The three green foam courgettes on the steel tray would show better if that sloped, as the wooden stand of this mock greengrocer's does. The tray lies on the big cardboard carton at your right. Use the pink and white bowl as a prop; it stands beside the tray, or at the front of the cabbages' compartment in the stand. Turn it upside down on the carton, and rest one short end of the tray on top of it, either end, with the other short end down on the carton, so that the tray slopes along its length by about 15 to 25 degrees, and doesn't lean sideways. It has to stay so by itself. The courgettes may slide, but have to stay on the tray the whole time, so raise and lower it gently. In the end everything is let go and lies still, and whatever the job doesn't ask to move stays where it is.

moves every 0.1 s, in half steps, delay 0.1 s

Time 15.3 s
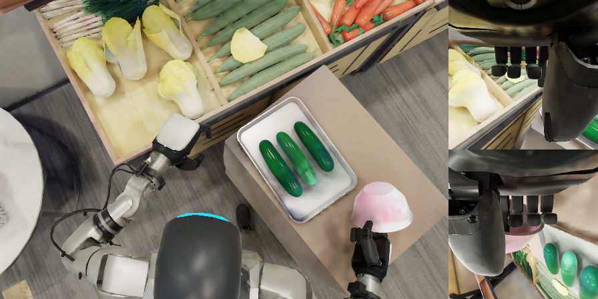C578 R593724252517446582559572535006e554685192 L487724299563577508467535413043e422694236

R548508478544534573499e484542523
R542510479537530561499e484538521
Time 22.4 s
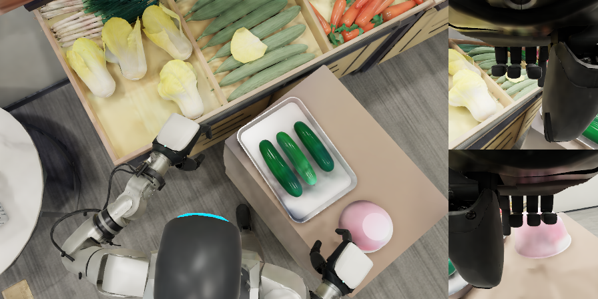C578 R570743242477570568564458564048e544674179 L487724299563577507467535413044e422694236

R502508550459428433500
R502508550458430431500
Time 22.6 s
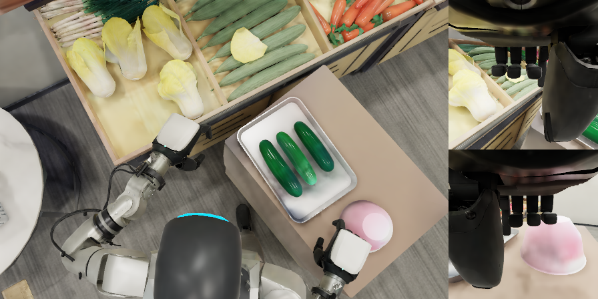C578 R569744246478582553539458582048e549673182 L487724299563577507467535413044e422694236

R500506548458432429500
R500504548460434427500
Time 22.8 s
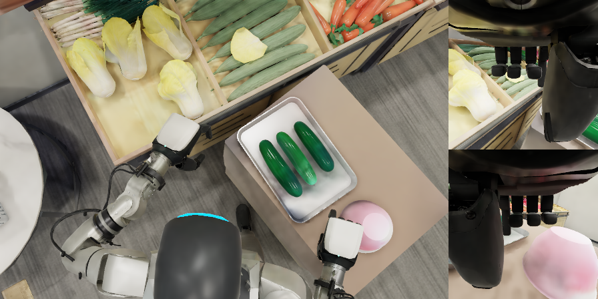C578 R569745250485592537512464593048e554672185 L487724299563577507467535413044e422694236

R499502544462438431500
R499500538465444435500
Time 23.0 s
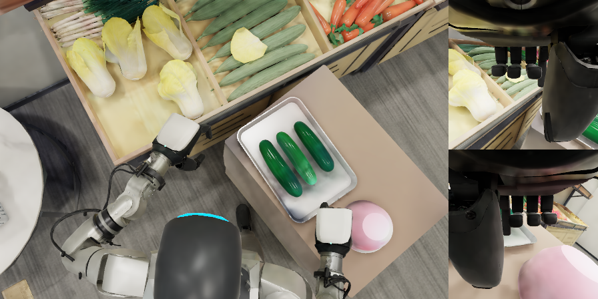C578 R568746254499597523486477596048e558672189 L487724299563577507467535413044e422694236

R496502530472454446500
R496504524476462456500
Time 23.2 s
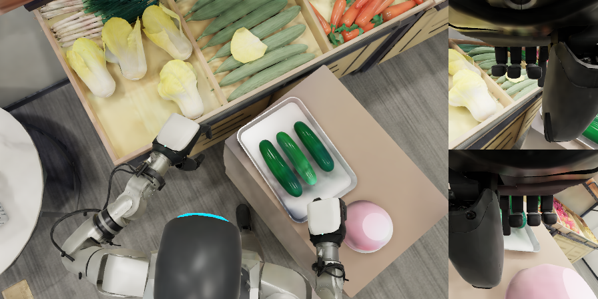C578 R568746256513598514468491594048e561672192 L487724299563577507467535413044e422694236

R497510518488478473500
R499518512495488486500
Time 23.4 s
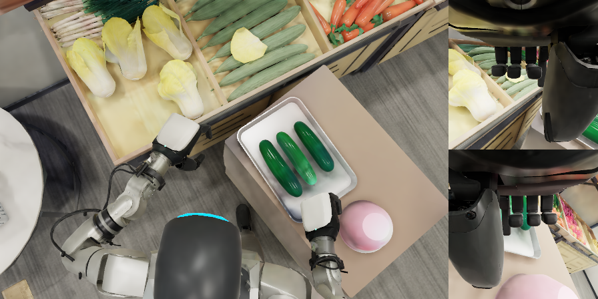C578 R568747257522597509460500592048e562672194 L487724299563577507467535413044e422694236

R501512508
R506508502
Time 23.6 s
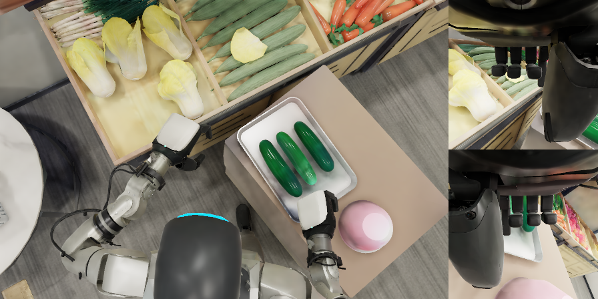C578 R567749257523597509459501591048e562674195 L487724299563577507467535413044e422694236

R504500506
R505498508
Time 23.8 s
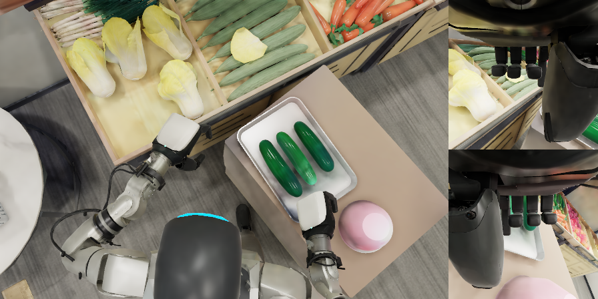C578 R567749256523597509459502591048e562674195 L487724299563577507467535413044e422694236

R503496508
R503496510
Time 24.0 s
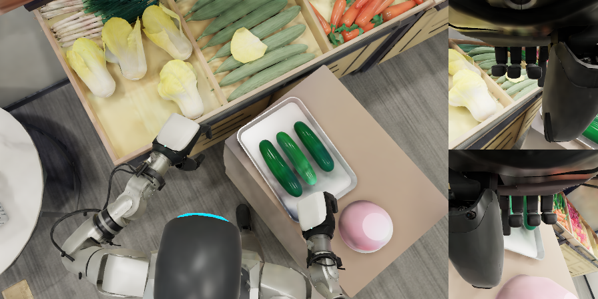C578 R567749257523597509459502591048e562674195 L487724299563577507467535413044e422694236

R505496508
R504498506
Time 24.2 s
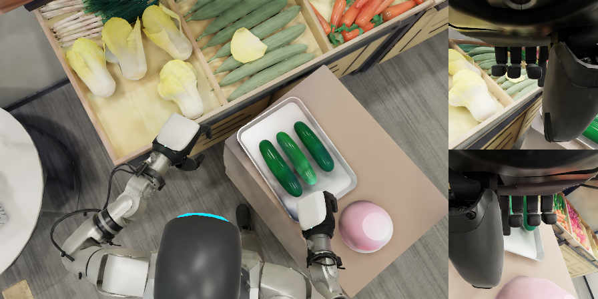C578 R567749257523597509458501591048e562674195 L487724299563577507467535413044e422694236

R502498504
hold
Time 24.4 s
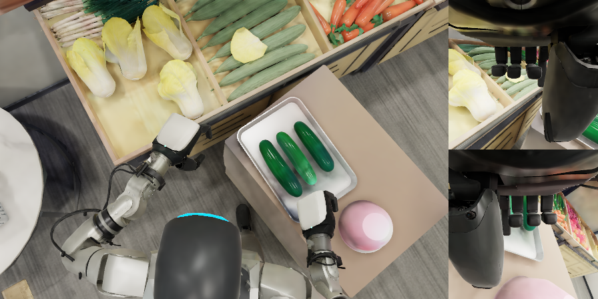C578 R568749257523597509458501591048e562674195 L487724299563577507467535413044e422694236

hold
hold
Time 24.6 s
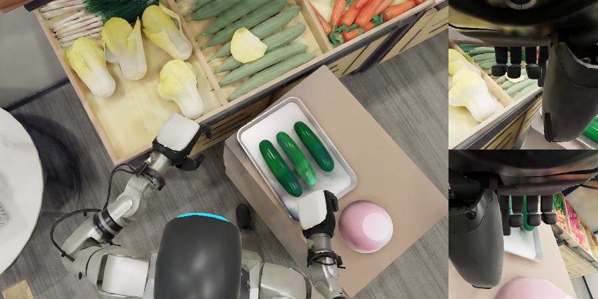C578 R568749257524597509459501591048e562675195 L487724299563577507467535413044e422694236

hold
R494518500
R486536503
R488546497498500500484
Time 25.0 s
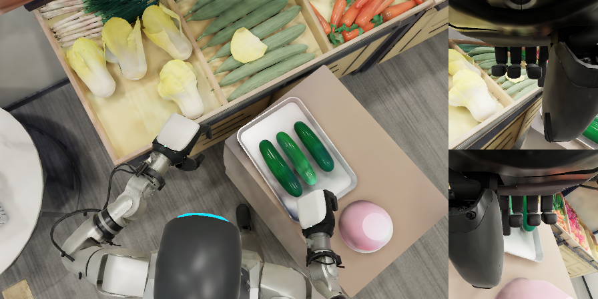C578 R567751259523597511459499591048e561677195 L487724299563577507467535413044e422694236

R493546491496500500484
R497538490496500500477
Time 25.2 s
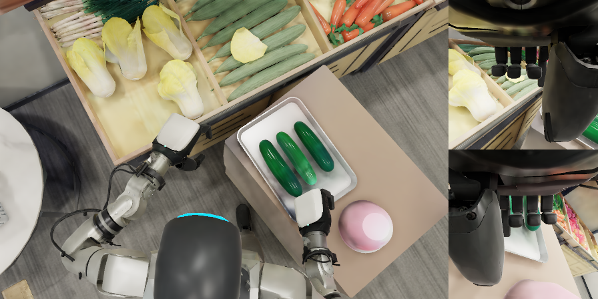C578 R566754259524597511460500592031e560680195 L487724299563577507467535413044e422694236

R496532494496498500484
R496526494496498500491e503512516
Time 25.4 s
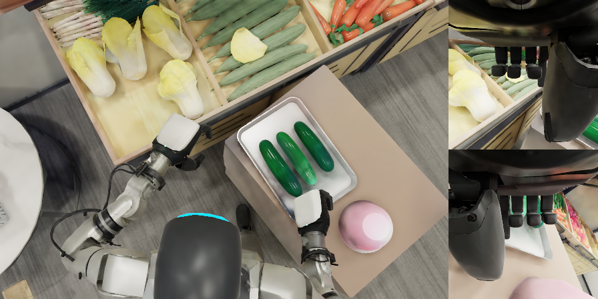C578 R567757259524597510460500592012e559682196 L487724299563577507467535413044e422694236

R494526496e503512516
R495520492498500502492
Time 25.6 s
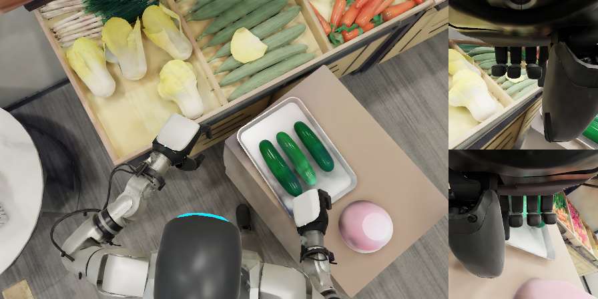C578 R566759259524597511458500591009e560683197 L487724299563577507467535413044e422694236

R499512492498502502494
R497508490
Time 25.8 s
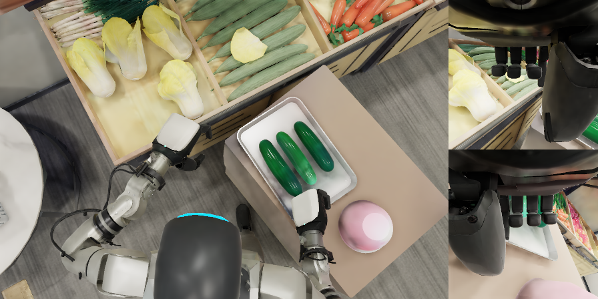C578 R566759259524596511458500591005e560684198 L487724299563577507467535413044e422694236

R497508490
R497508492
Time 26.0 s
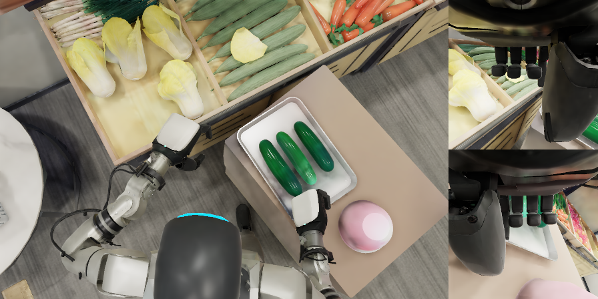C578 R566759259524596511458500591005e560684198 L487724299563577507467535413044e422694236

R497502492
R497498492
R498482494494500498500
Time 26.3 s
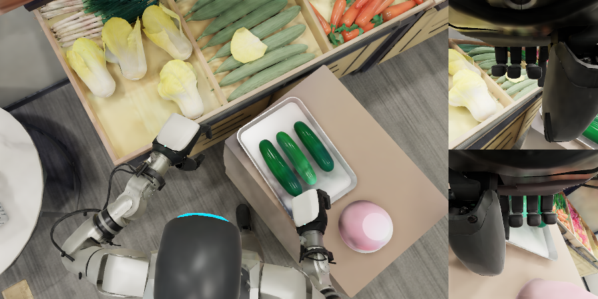C578 R566759259523597511459500591005e560683198 L487724299563577507467535413044e422694236

R498466498494500496500
R498446502492500495500
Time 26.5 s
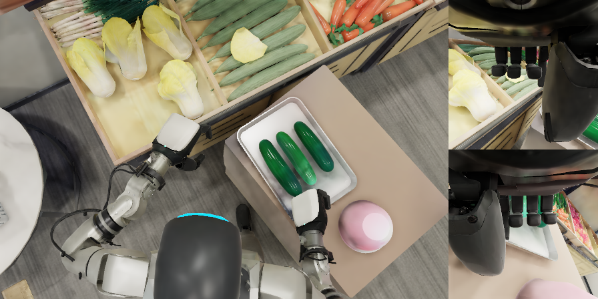C578 R566757259524597509459502591005e561681198 L487724299563577507467535413044e422694236

R497432508492500495500e533444517
R493422517494500494500e534438527
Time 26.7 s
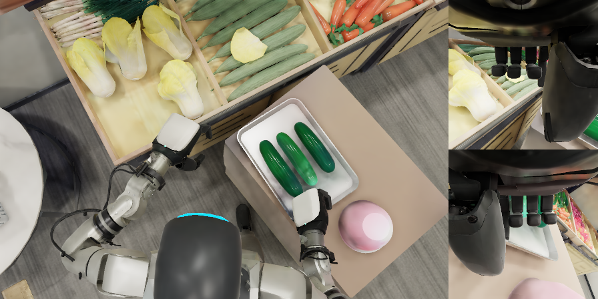C578 R566752258526596504458507591005e564676199 L487724299563577507467535413044e422694236

R490420521496502496500
R493422517498502496500
